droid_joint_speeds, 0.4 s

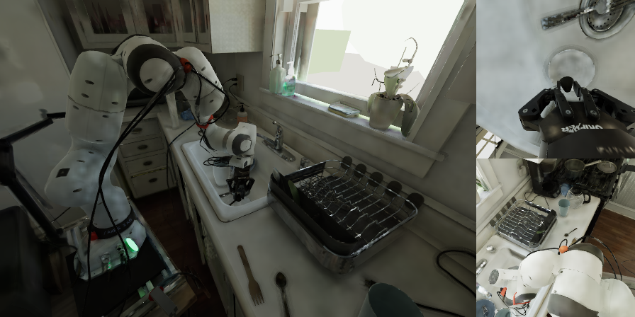R joints -30 26 17 -127 -27 135 121, 456 -126 -89, -29 -13 -95, 90 -38 -22, 33. Camera -3 -599 553, 58 60 -54, 72 -70 0

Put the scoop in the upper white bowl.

[-0.01, 0.00, 0.01, 0.00, -0.01, 0.00, 0.01, 1.00]
